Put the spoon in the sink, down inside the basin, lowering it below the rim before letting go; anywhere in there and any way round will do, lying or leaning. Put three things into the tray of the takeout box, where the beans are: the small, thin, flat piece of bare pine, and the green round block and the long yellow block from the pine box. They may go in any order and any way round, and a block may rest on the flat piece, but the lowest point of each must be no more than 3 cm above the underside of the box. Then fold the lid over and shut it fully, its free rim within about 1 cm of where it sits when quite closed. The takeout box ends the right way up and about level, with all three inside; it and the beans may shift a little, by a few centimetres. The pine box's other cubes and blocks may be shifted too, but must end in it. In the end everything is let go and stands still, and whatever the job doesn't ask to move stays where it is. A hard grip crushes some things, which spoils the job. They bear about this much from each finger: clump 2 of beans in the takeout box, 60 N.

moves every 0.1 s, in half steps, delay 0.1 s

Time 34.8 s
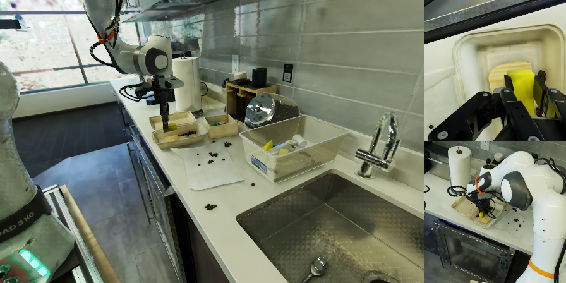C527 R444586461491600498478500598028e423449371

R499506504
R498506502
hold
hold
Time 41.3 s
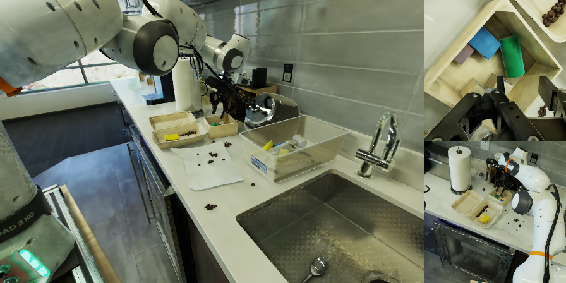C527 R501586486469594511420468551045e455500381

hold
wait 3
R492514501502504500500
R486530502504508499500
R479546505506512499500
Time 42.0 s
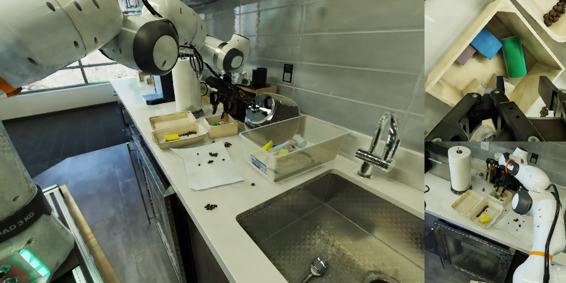C527 R501587487470595512421468552045e455500381

R475550504508514499500
R473542502508512501500
R474532500506508503500
R476526500504506503500
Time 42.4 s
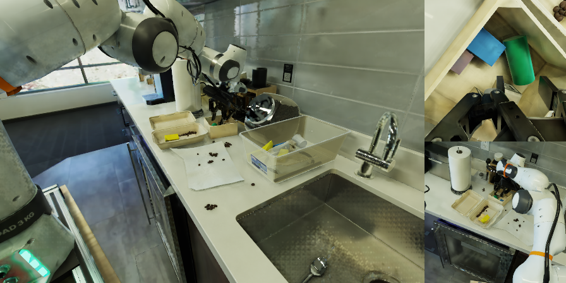C527 R499596487472595515423468555045e455498381

R479522503504504503500
R481522507506504501500
R482524509506502501500
R481518503506502501500
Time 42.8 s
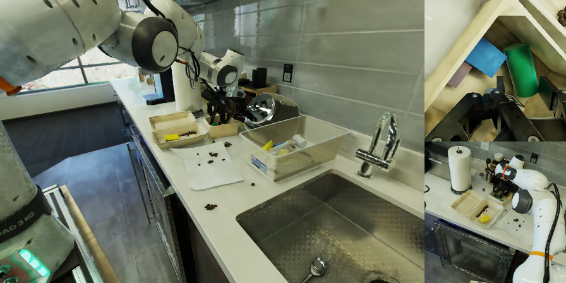C527 R497600487472595514423469556045e455498381

R482510497506502501500
R486504498506502501500
R488498498506502503500
R490492498506502503500
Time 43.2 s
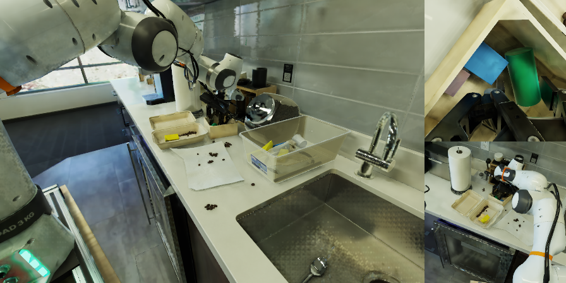C527 R496602487472595515423469556045e455498381

R490492498506502503500
R492492499
R492492499
R490494496504500503460
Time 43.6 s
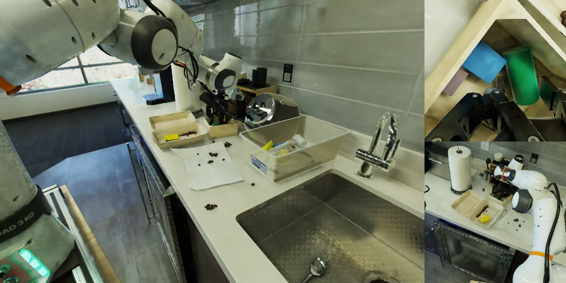C527 R496601487472595516424468556045e455497381

R489500494502500502460
R487506494500498502460
R489508494500498502468
R492510497500498502471
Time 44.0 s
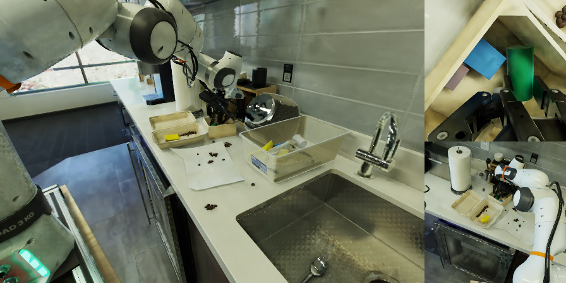C527 R495600487472594517424467557029e455494380

R494510497500498502471
R498510500500498502471
R498510500
R498510500
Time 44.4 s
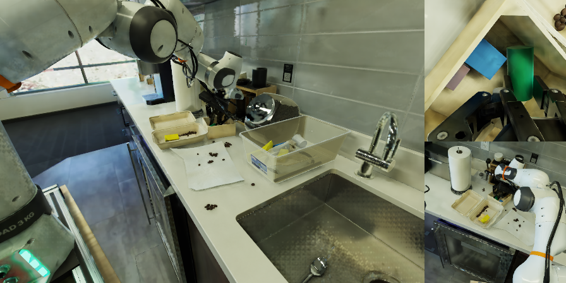C527 R495600487471594517424466556029e455493380

R498510500
R498510500
R498510500
R498510500
R498510500
R498508500
R498508500
R498508500
R498508500
R498508500
R498508500
R498508500
R498508500
R498508500
R498508500
R506472499
R513438496
R518384491495508495490
R524334488493514491490
R481338466483530481490
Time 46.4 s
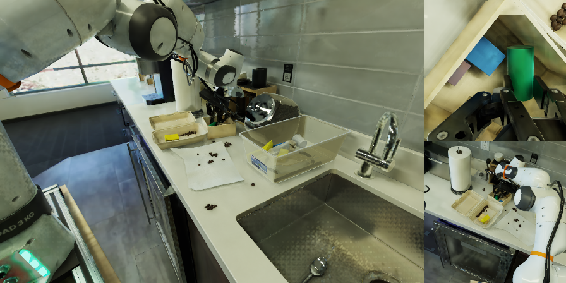C527 R496592487472594518425467557029e454488379

R470378459481528483490
R428412433472538473490
R402458419469546466490
R378486406466554462490
